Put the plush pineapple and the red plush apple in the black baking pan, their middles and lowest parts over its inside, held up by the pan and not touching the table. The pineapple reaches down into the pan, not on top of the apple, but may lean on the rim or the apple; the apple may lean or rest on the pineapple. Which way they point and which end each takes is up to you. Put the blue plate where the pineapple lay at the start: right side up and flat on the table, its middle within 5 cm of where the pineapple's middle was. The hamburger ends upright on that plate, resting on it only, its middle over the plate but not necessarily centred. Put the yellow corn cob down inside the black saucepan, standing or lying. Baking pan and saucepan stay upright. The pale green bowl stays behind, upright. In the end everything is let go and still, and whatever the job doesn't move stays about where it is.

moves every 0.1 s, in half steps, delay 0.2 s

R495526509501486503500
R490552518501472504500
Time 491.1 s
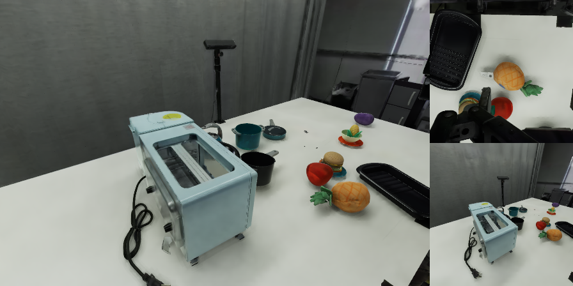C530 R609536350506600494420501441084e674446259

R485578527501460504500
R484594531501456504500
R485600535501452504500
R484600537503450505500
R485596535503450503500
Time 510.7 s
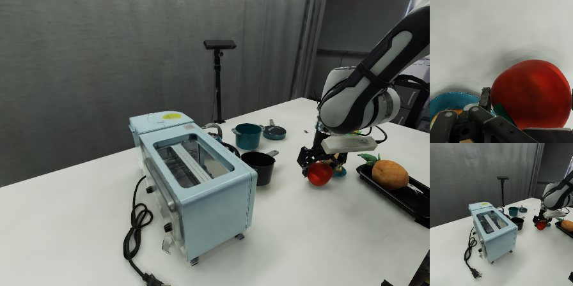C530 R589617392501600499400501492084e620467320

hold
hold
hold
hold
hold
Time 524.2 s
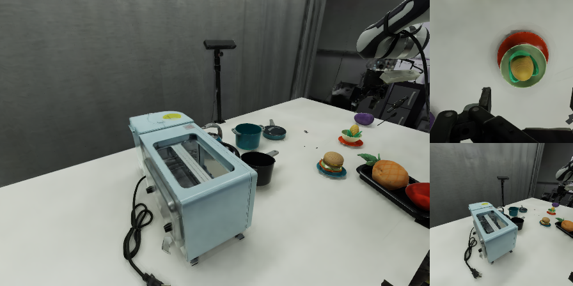C530 R658586460500600504403501474084e642482345

R495518503
R499508502
hold
R500494500
R499494497
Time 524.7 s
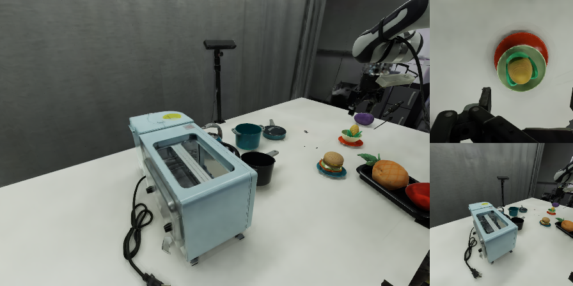C530 R657590461501600502404501474084e642485347

R499496497
R499498496
R499498496
R499498496
R499498496
R499498496
R499498496
R499498496
R499498496
R499498496
R499498496
R499498496
R499498496
R499500496
R499500496
hold
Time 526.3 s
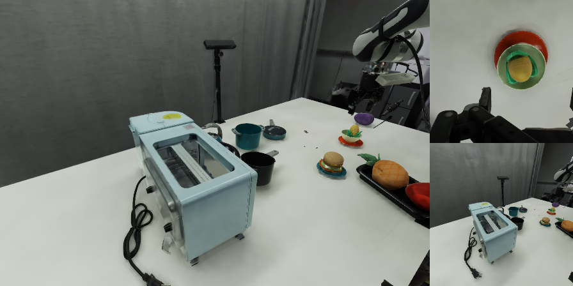C530 R657589461500600502403501474084e642485347

hold
hold
hold
hold
R501518503500488500486
R502536501501474498486
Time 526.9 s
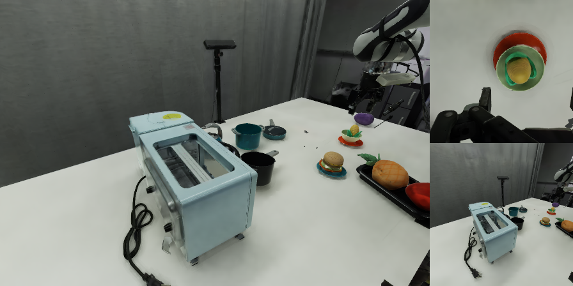C530 R656589460500600501403500474084e642485347

R503550503501462498489
R508560509503456499500
R512570514503462497500
R515572517503472497500
R517560518503480497500
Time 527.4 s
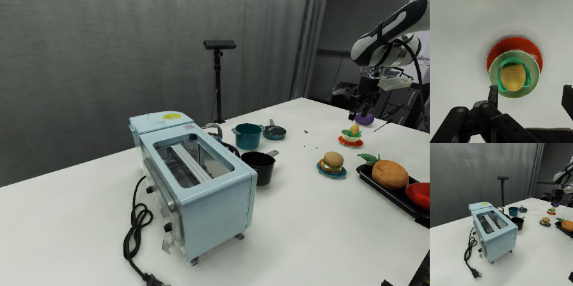C530 R655595458499600500409499459069e642486347

R515552519505488497500
R514544521505492497500
R514540523505494497500
R514538521504494499500
R514536523504494499500
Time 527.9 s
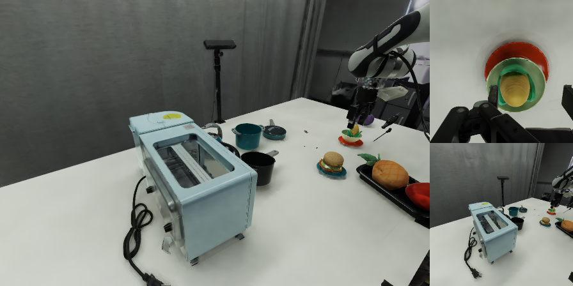C530 R655603458500600499412499452069e643489349

R514534523504496499500
R513534525504496499500
R513534525504496499500
R512528527504496499500
R512522527506496500500
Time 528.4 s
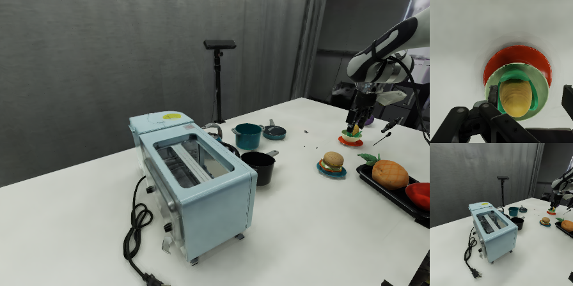C530 R655607457500600499413499451069e643491350

R512516529506496500500
R510514528506496500500
R511514526504496499500
R511514526504496499500
R509514524
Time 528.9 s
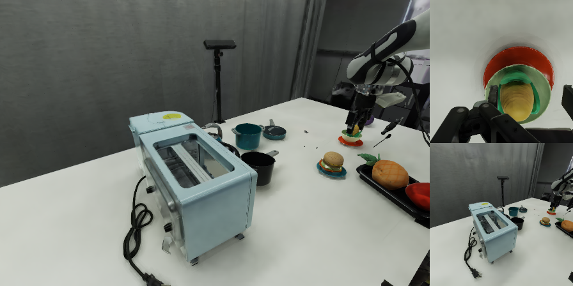C530 R656609458500600499413499451069e643492351

R507512519
R503508511
R500502506
R497498501
R496496499
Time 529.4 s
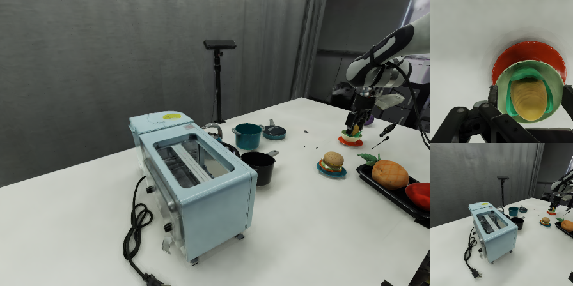C530 R657611461500600501414501450069e644495352

R497496497
R499496496
R500498494
R500498494
R500498494
R500498494
R500498494
R500498494
R500498494
R500498494
R500498494
R500498494
R499498496
R499496496
R499496497
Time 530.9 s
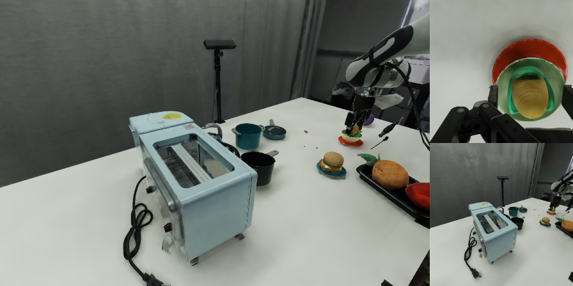C530 R657611461500600501414501449069e644495352

R499496497
hold
hold
hold
hold
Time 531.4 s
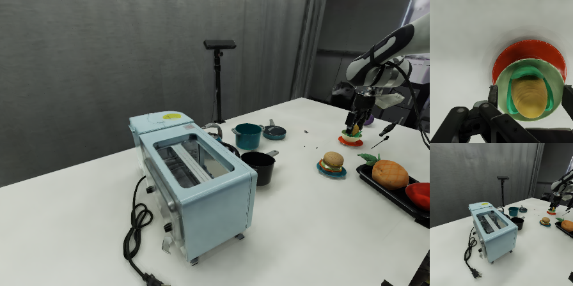C530 R657610461500600501414501450069e644495352

hold
R498500499500500500460
R498500499500500500460
R500500500500500500460
R500500500500500500460
R502500501500500500460
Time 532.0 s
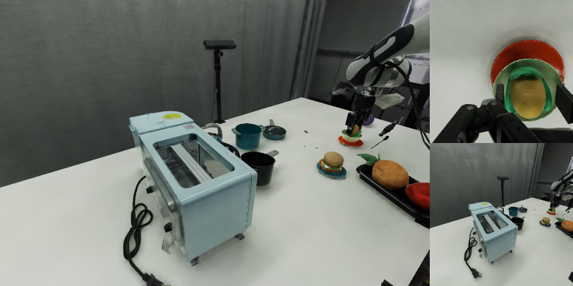C530 R657611461500600501414500450053e644495352

R502500501500500500460
R502500501500500500460
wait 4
R500466500
R502432501
R497394497
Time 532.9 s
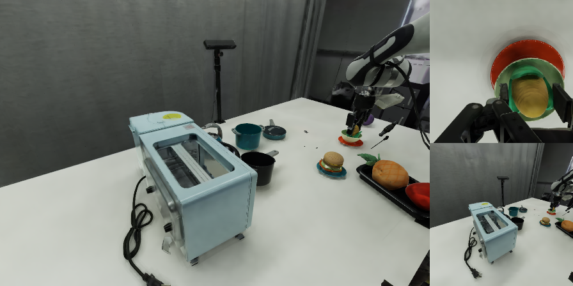C530 R657610461500600501414500450049e644494352

R492368493
R464370474499502497490
R441384456497504495490
R425420445497504495490
R418450441496504492490
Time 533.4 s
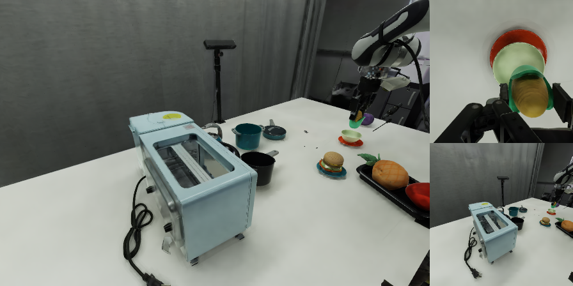C530 R654591461497600502413499450049e644485347

R428472442498504493490
R434484443498504493490
R435488448500506494490
R439488453502506492490
R436490457504504493490
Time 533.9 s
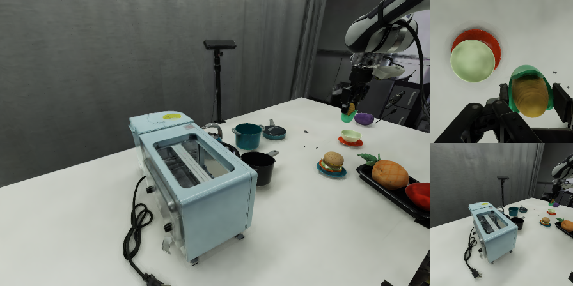C530 R637582451497600499413497451049e638475339

R433492460504504493490
R434494462506504494490
R432496464506504494490
R429496465508504494490
R431496466508504494490
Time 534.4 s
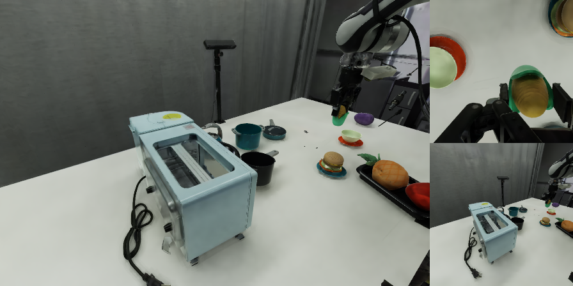C530 R622581441498600496412496453049e634470333

R429496467508504494490
R427494466508504496490
R428494469508504496490
R426494468508504496490
R424494468508504496490
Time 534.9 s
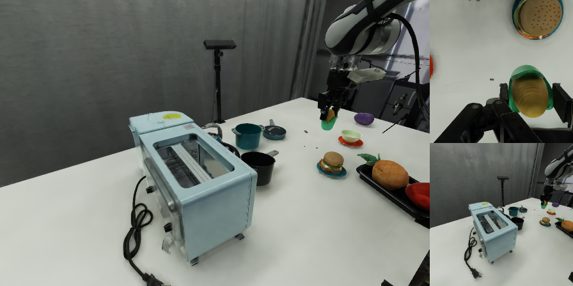C530 R607581432498600496411497454049e630467327

R426494470509504497490
R426494470509504497490
R424494470509506497490
R427496473508506496490
R425496472508504496490
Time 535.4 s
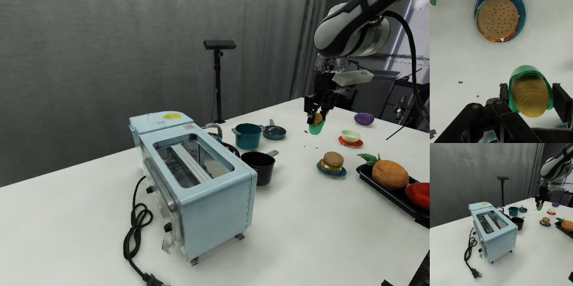C530 R592581423499600496410497456049e626465322

R423496471509504497490
R424496474509504497490
R422494473509504497490
R421494473509504497490
R422494475509504497490
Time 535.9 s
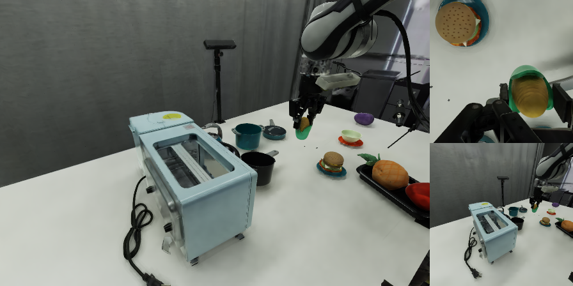C530 R577581414499600496410497457049e623464319

R419494477509504499490
R417496478509504499490
R418496480509504499490
R415496484509504499490
R414498485509504497490
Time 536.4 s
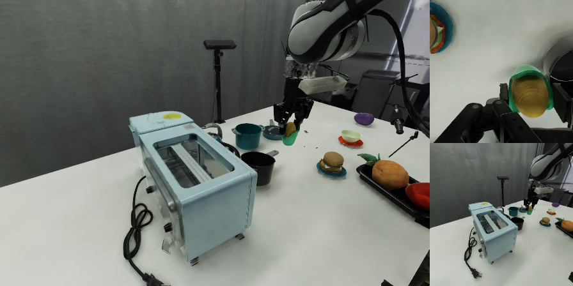C530 R562581404499600496409498459049e619464315

R419500491509504497490
R434504502509504497490
R444512510509504497490
R453516515508504496490
R457518518508504496490
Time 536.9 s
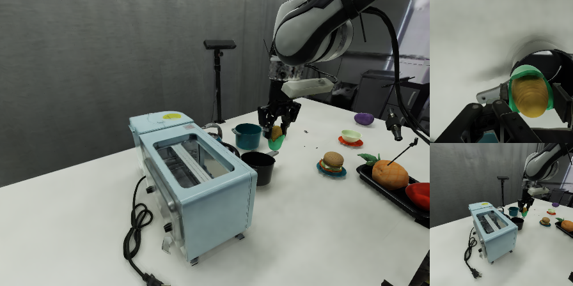C530 R549581396499600496408497460049e616464312

R459516518508502496490
R462514520509502497490
R465512518509502499490
R467512519509502499490
R466512521509502499490
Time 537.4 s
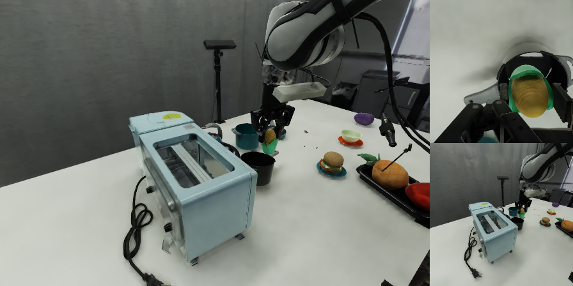C530 R544583393499600496408498461049e614466312

R464512522509502499490
R467512523509502499490
R473510527509502499490
R476508528509502499490
R478506529509502499490
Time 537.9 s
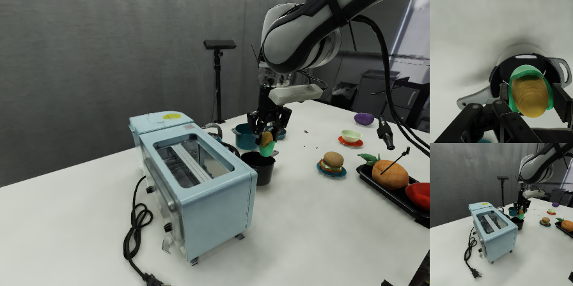C530 R542583392499600496408498461049e612467312

R480506529509502499490
R480506529509502499490
R481508526507500498490
R486508517
R493504510
